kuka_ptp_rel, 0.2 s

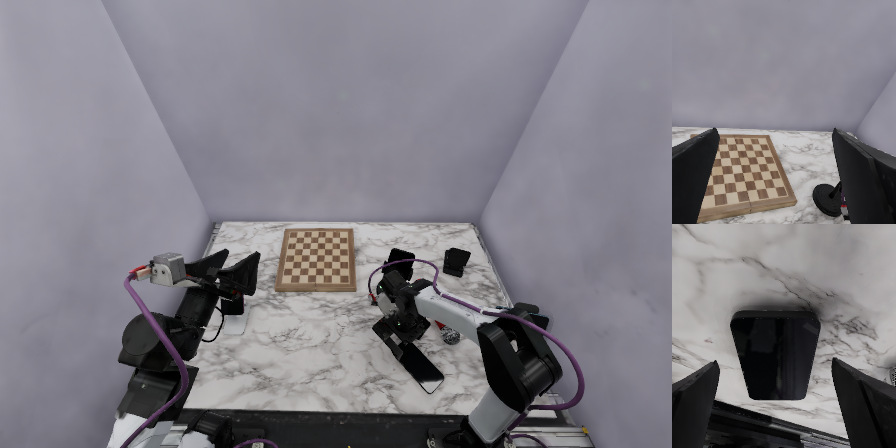R joints 29 98 61 -51 -1 -11, 233 -181 47, 2 4 -100, 63 -77 -2, 87. L joints -13 36 47 7 1 -21, 266 226 433, 92 -24 31, -34 -88 33, 87. Camera -87 21 884, 70 0 -71, 0 -100 -1

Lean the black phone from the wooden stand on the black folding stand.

R: PTP_REL {A1 -0.17, A2 0.09, A3 -0.40, A4 0.23, A5 0.08, A6 -0.06}
R: GRIP(87.0)
